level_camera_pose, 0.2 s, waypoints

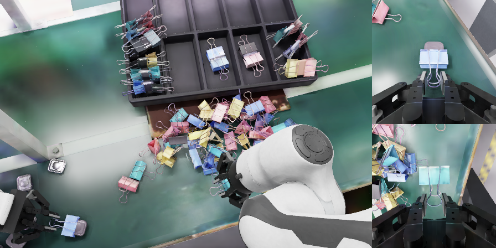R 88 791 156, -33 95 -1, 34 11 -93, 25. L -353 892 83, 55 83 -11, -16 -3 -99, 22. Camera 936, 0 93 37, 100 0 0
R522698289467595499534511407025 L412723271555583489484497401022

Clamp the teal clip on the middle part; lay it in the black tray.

R518696287466594500556520419000 L412723271555583489484497401000
